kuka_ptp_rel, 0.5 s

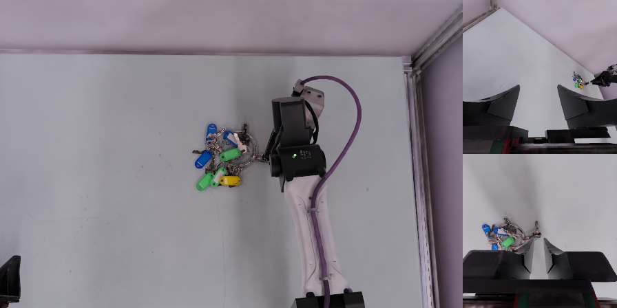R joints 7 135 119 -48 7 24, 535 -249 59, 44 -8 -89, -30 -95 -7, 22. L joints 5 36 7 18 4 -32, 283 301 130, 98 2 -19, 12 -84 53, 85. Camera 322 -140 1016, 20 0 -98, 2 -100 0

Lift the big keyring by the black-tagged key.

R: PTP_REL {A1 0.27, A2 8.16, A3 14.30, A4 -8.33, A5 0.54, A6 -0.86}
R: GRIP(21.8)
